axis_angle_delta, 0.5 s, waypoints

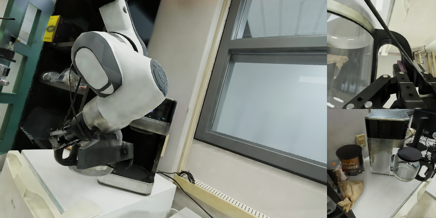R 578 121 144, -3 75 -66, -99 -9 -5, 14. Camera 361 -323 304, 82 58 2, 55 -79 28

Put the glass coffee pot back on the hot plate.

position: 7.1 -5.3 -0.4; rotation: 0.06 0.09 -0.99 4.8; gripper: 0.0
